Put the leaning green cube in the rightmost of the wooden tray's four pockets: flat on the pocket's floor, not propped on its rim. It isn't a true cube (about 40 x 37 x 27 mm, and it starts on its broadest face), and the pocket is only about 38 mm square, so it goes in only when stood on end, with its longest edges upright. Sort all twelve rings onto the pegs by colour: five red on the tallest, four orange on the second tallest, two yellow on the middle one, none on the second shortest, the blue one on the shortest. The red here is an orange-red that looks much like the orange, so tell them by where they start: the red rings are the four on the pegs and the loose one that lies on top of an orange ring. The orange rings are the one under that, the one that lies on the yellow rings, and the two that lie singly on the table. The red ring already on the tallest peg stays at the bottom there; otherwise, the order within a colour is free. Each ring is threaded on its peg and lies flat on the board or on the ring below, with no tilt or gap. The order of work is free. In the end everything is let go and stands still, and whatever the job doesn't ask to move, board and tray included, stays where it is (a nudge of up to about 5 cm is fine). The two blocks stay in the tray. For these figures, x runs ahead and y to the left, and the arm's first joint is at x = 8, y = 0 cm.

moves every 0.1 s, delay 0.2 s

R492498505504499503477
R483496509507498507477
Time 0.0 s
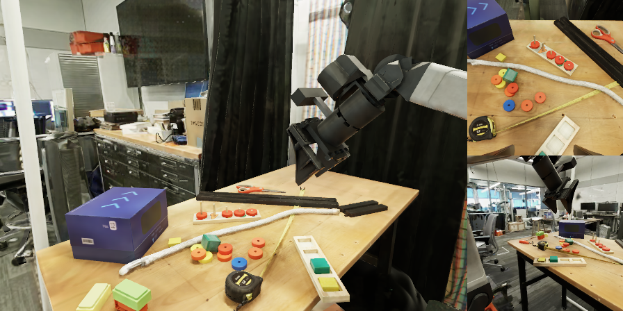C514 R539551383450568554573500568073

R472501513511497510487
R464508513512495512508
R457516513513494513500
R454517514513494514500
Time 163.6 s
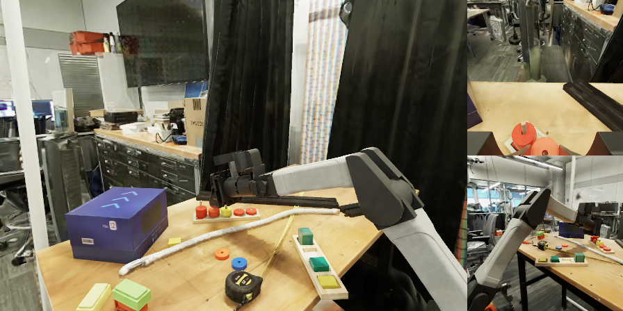C514 R484587441435530570573500568032

R495504500495502505490
R496504501499500501490
R499504504506497494490
R497504502501499498490
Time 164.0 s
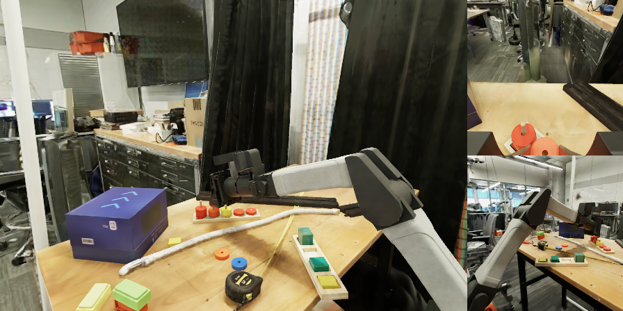C514 R483587441435529570573500568032

R494504500495501505490
R494504499493502506490
R497505501499500499490
R500506503506497492490
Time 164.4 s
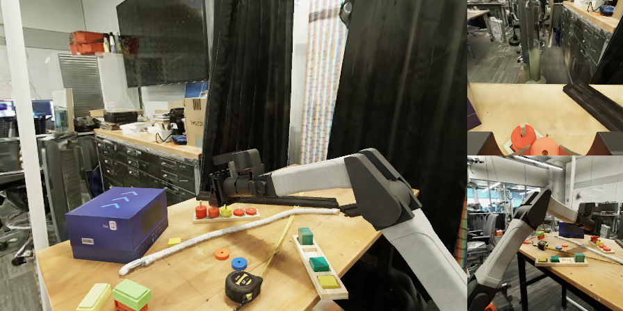C514 R483587441435529570573501568032

R501506503508496491490
R499507501503498495490
R497510499498500500490
R496509499497500501490
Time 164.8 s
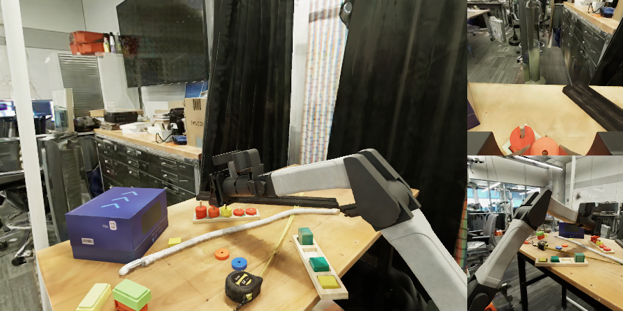C514 R483587442435529570573497569032

R497509499497500501490
R497509499
R497509499
R497509499
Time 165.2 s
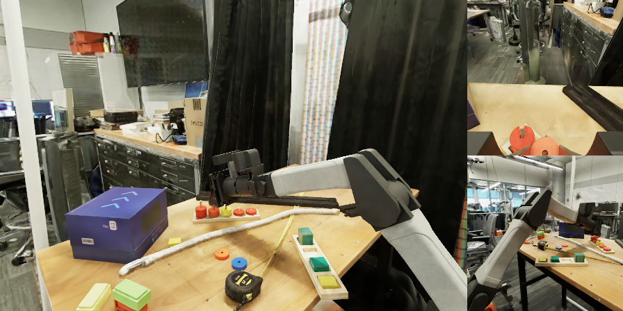C514 R483587442435529570573498568032

R497509499
R497509499
R498509499
R499509498
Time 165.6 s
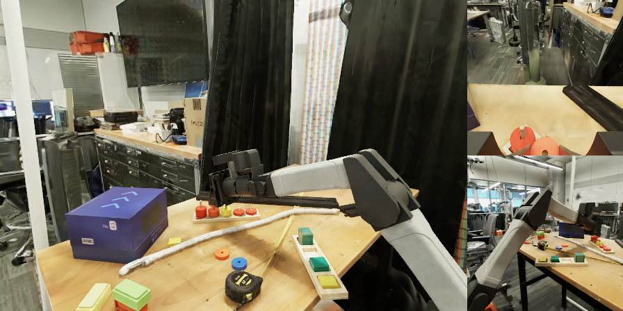C514 R483587442435528570573499568032

R500509498
R501505498
R502500498
R502500498
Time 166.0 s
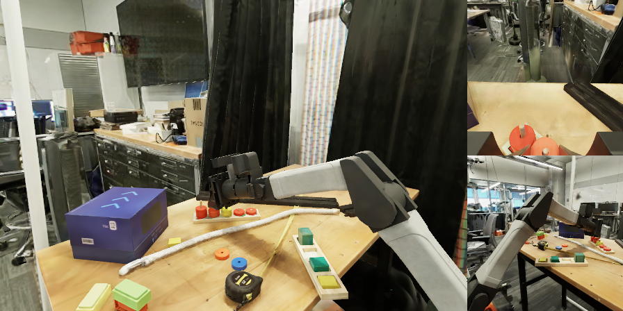C514 R482589442435529570573500568032

R502500498
R502500499
R502500499
R502500499
R501500498
R501500498
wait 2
R502504498499500499490
R502507498498500498490
R502507498498500498514
R502507498498500498512
R502507498498500498510
R499498501
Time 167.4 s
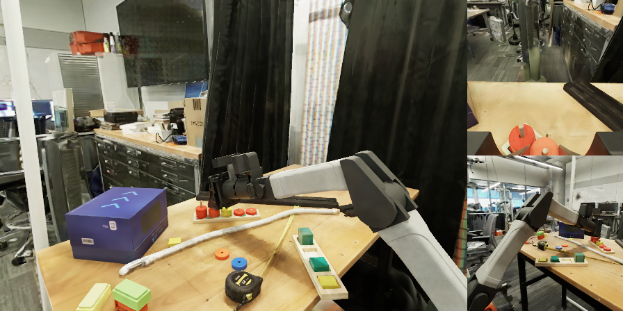C514 R483591442435531570573499568040

R498495501
R497493502502500503500
R497492503503500503500
R498487503503500504500
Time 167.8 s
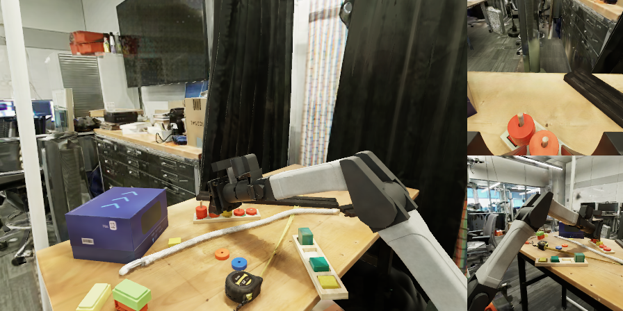C514 R484593441436535569573499568042

R497482502504500504500
R497470502506500506500
R498458502507500507500
R498446501509500509500
R498434500511500511500
R499433493511499511508
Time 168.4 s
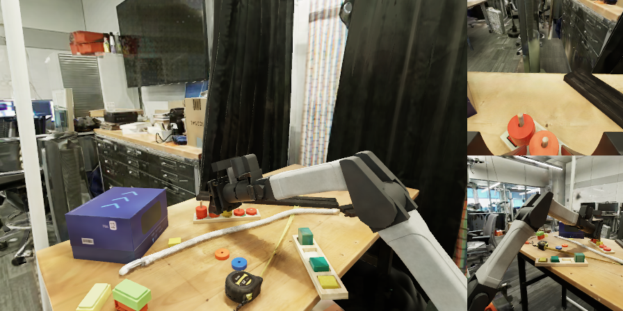C514 R484593441436534569573499568043

R501438487510499510508
R503454475508498508505
R503470466505496506500
R503482459503495504500
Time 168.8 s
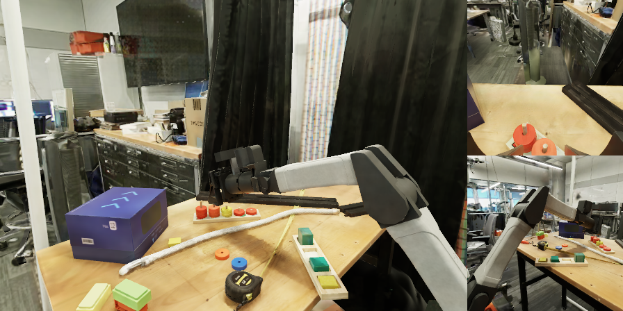C514 R485584439435529570573499568051

R503484458503495504500
R504481462503496504500
R504478463504495505500
R503476463504495505500
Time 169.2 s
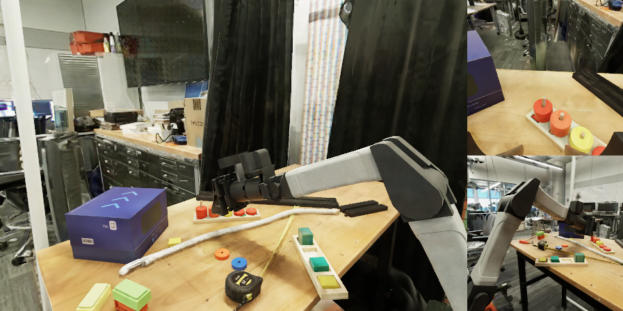C514 R488587427433533566570499571051

R504479462504495505500
R503482461503495505500
R503484461503494504500
R504485462502494504500
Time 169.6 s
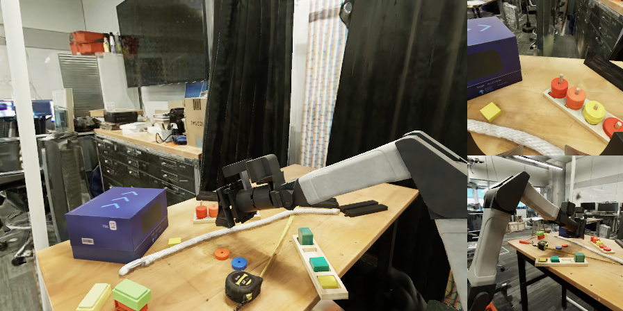C514 R492590412430537561566499575051

R503486465503495504500
R502486469503495504500
R499485474503496505500
R497483483503497505500
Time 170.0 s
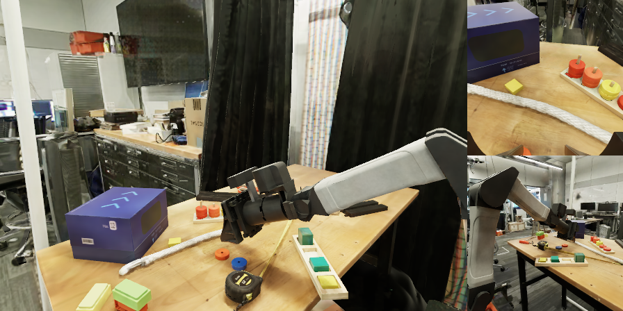C514 R495593398428541556561499579051

R496484489503497505500
R495485492503498505500
R495488492502498504500
R494488493502498504500
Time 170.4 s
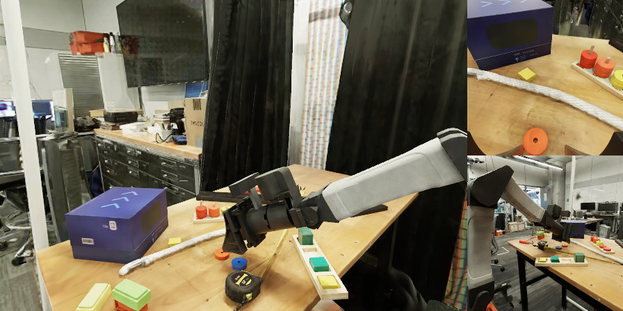C514 R496595392427544553558499581051

R493486495503498505500
R494487498503499505500
R493489499502499504500
R491489501502499504500
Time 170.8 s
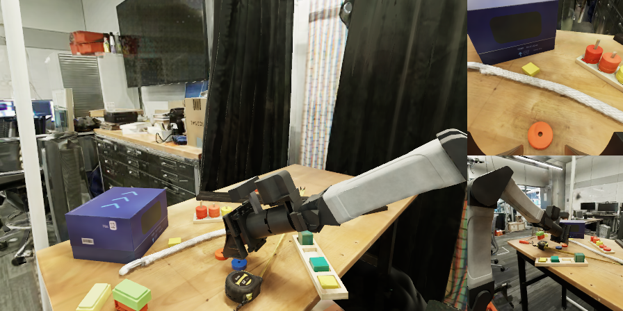C514 R496597390427545551557499582051

R491488502503499505500
R491488502503499505500
R491488502503499505500
R491488502503499505500
R491488502503499504500
R492489502502500504500
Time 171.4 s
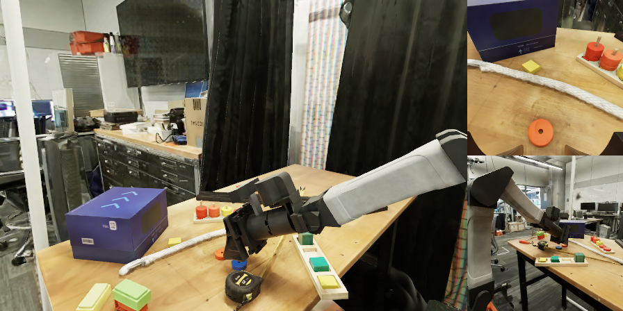C514 R496598390427545551557499582051

R493492501501500503500
R495493502
R496495502
R497495502
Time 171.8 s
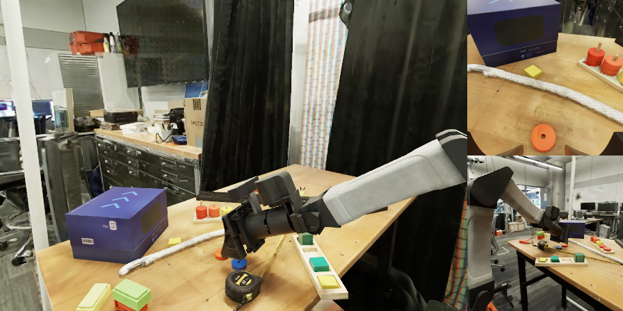C514 R495596390426543552557499582051

R498496502
R499498501
hold
hold
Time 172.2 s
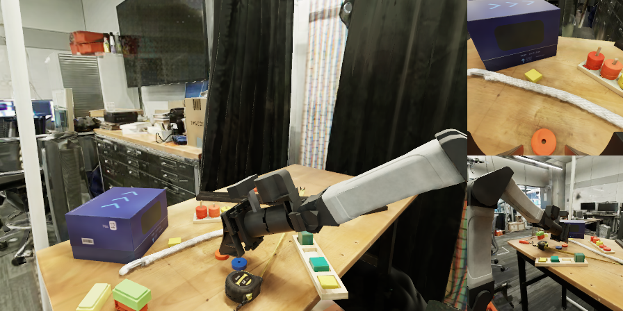C514 R494595390425542552557500582051

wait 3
R498502502
R495504503
R492506505
R491507506500500499500
R491506506
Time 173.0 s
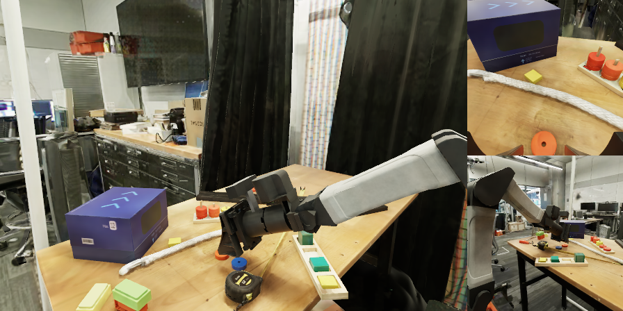C514 R493596391425542552557500582051

R493504504500499499500
R495504503
R497503502
R499506501500500499500
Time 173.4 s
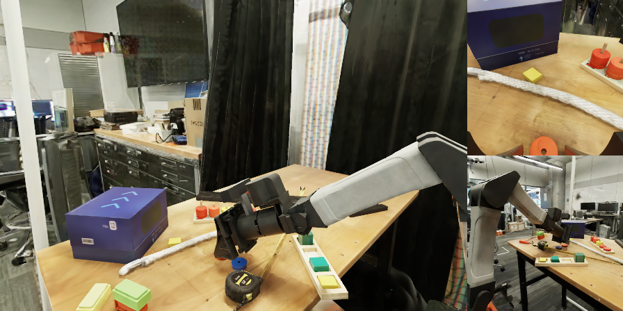C514 R491598392426544551557500582051

R499508501499500498500
R500505501
R500503500
hold
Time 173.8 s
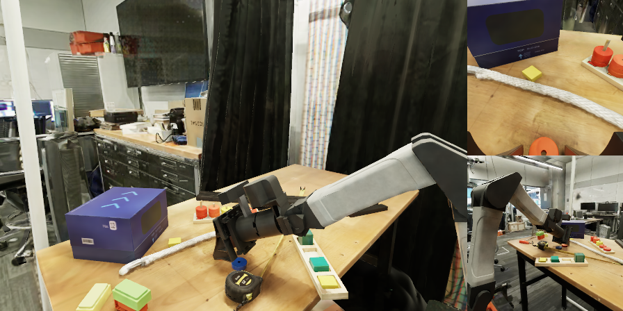C514 R490600393427545551557500582051

hold
hold
R501501500500500500469
R501500500500500500469
R501495499501500501482
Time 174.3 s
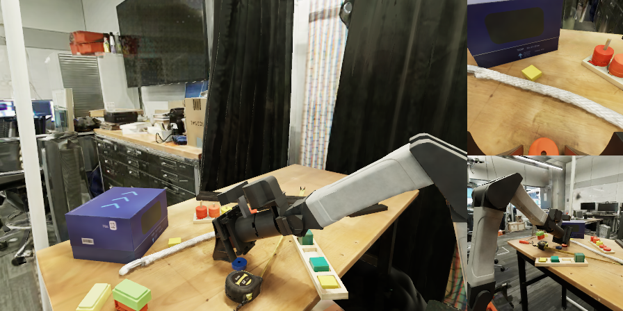C514 R490601393427545551557500582044

R501491500502500501488
R501479500503500504488
R501467499504500506488
R502457502506500508490
R503450505507501509490
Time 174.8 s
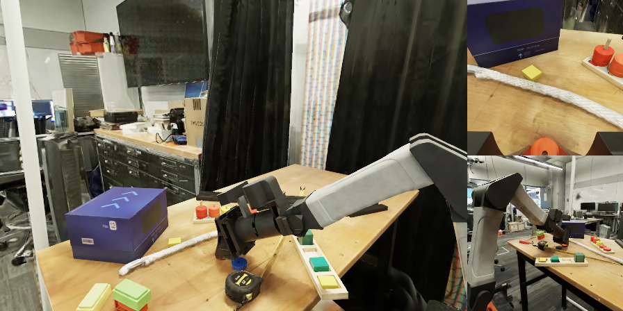C514 R490600393426545551557500582032

R503455515506503508490
R504465524505504506490
R506477536503506503490
R509489544501508501490
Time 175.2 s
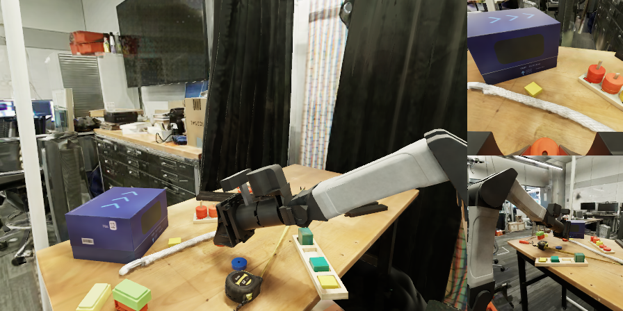C514 R489590394424537553557500582032

R507499537500507499490
R507508536498507497490
R507509537498506497490
R506505540498507497490
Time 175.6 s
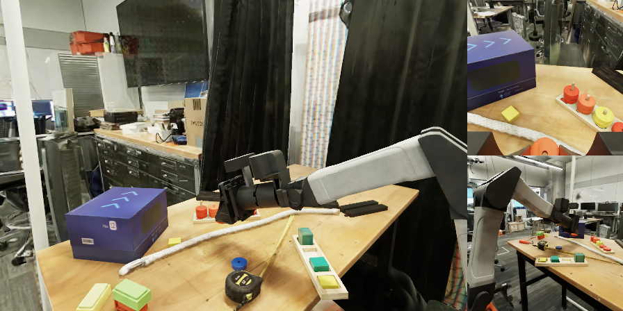C514 R490583407427532560564500577032

R507502544499507498490
R507501541500507499490
R505502535500505499490
R505505524499504498490
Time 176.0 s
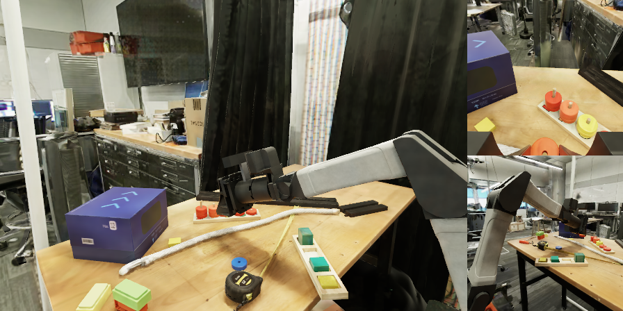C514 R490584420431533565569500573032

R502506519499503498490
R501505517
R500504517500502499490
R502505516
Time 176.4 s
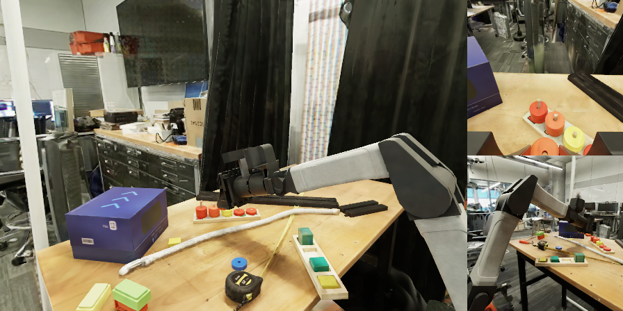C514 R490583428434532568571500570032

R504506515
R504505511
R502505510500501499490
R500505509
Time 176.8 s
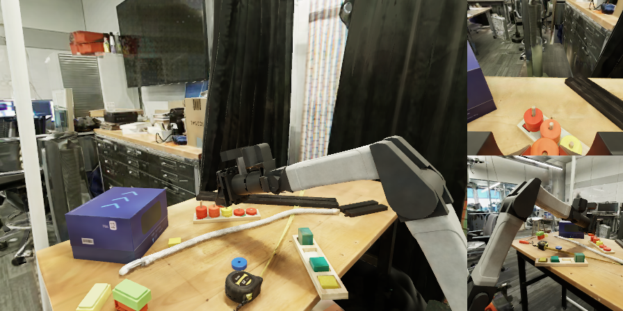C514 R489583432434531569572500569032

R498506510
R499506509500501500490
R501505507
R503505505
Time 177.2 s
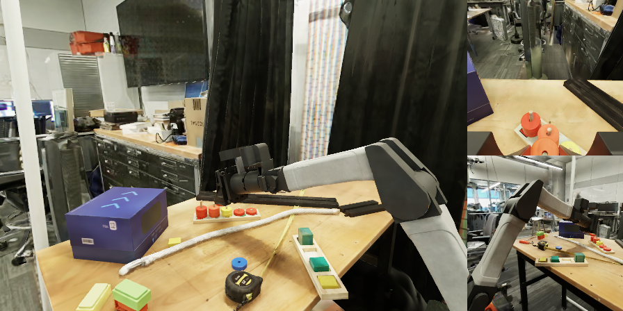C514 R488583434435531569573500569032

R503504505
R503503505
R503503505
R503502504
R503501503
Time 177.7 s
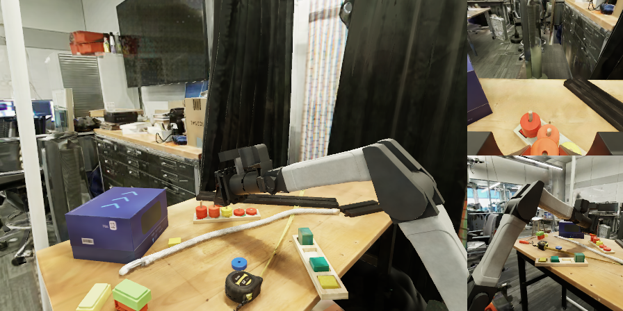C514 R488584435435531569573500569032

R501499502
R500499500
hold
hold
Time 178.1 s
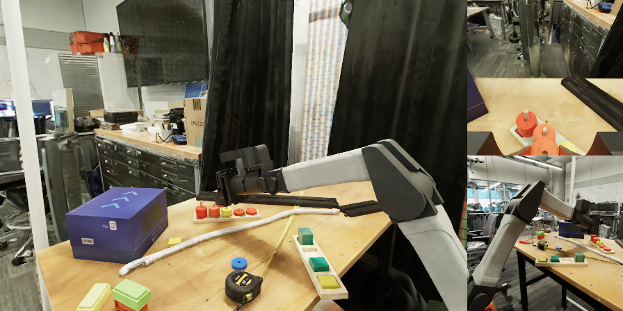C514 R489585436435531570573500568032

R498495500500500501490
R497491500500501503490
R495490503501501503490
R492493505501500503490
R490498508
R489504509
R491511507
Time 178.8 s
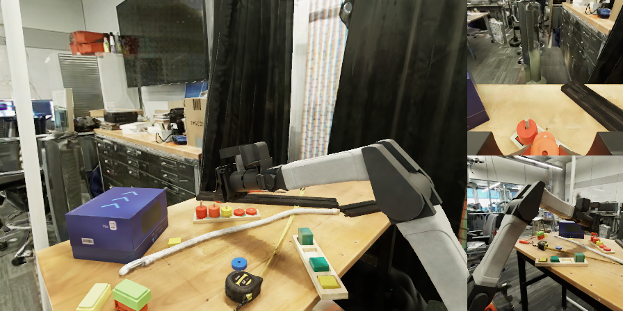C514 R487581437435528570573501568032

R493515505
R495515503498500499490
R495512503
R494506502496501503490
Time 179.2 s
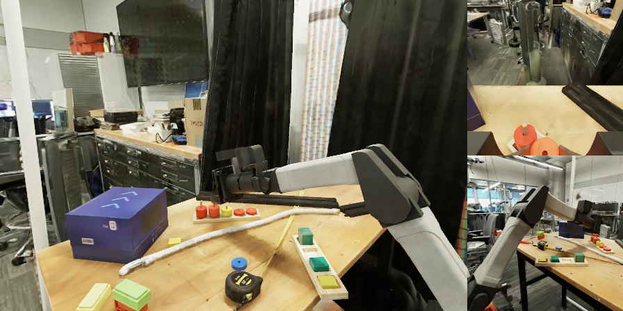C514 R485585440435529570573501568032

R493503500494503507490
R496502502500500500490
R500505504506497492490
R498505502502499497490
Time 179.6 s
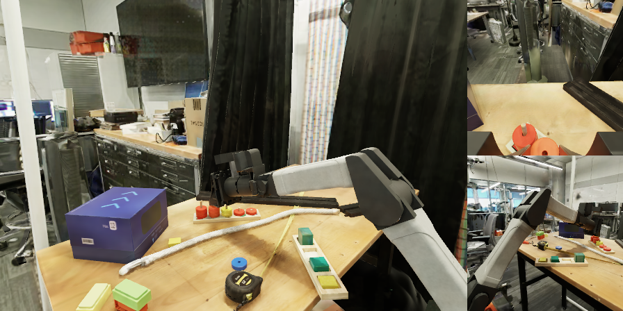C514 R484587441435530570574503567032

R496505498494502505490
R498505499498500501490
R501505502505498494490
R499504500501499498490
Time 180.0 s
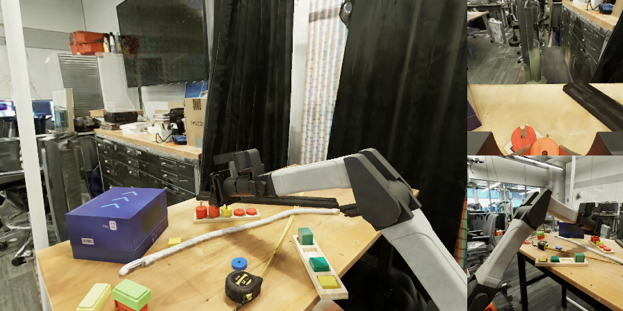C514 R483587441435529570574503567032

R496504498494502505490
R497504500498500501490
R500504502505498494490
R499505500501499498490
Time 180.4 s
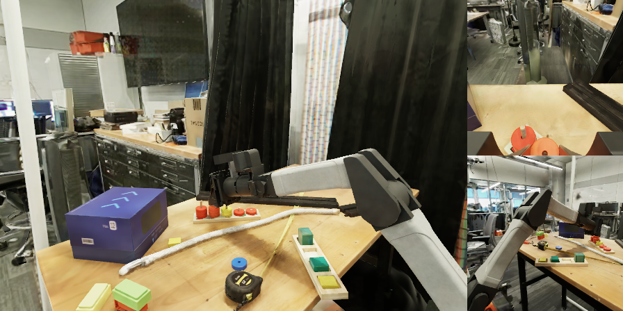C514 R483587442435529570574503567032

R497505498494502505490
R496505497493502506490
R498505500499500499490
R501507502506497491490
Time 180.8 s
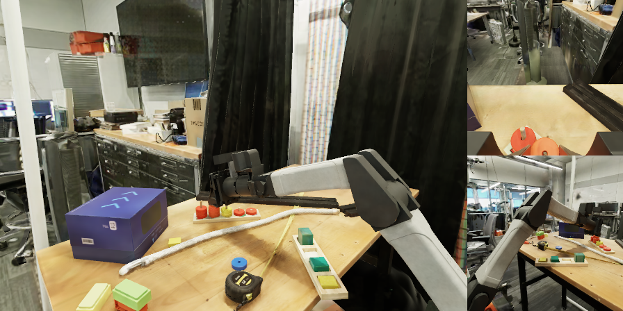C514 R483587442435529570574503567032

R502507502507497490490
R501508500502498495490
R499508498497500501490
R498508498496501502490
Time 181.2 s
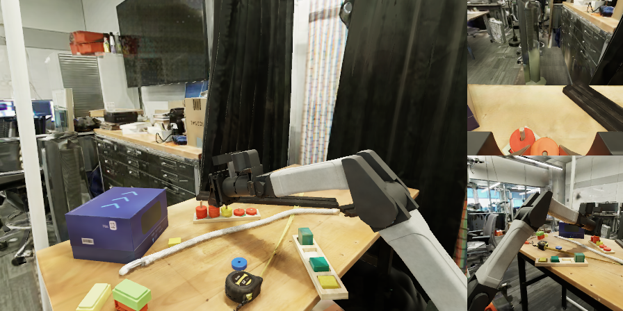C514 R482588442435528570573500568032

R498508498496501501490
R499507498497501500490
R499506498
R499504498
